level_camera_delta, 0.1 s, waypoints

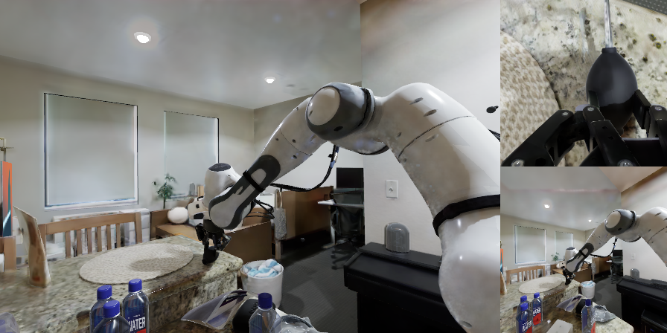R -146 299 890, -16 89 43, 89 32 -33, 38. Camera 458, 0 -1 100, 100 1 0

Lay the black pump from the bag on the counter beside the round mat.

R498496503500501501462
